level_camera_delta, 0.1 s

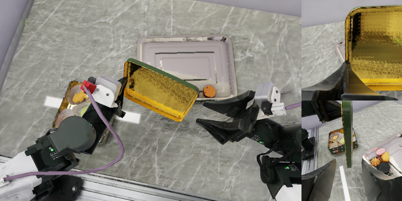R 131 524 97, -89 0 45, 43 26 86, 46. L -71 527 179, 44 9 89, 90 1 -44, 2. Camera 767, -1 97 24, 100 1 0

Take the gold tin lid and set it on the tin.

R500500500500500500501 L501497501499499499498
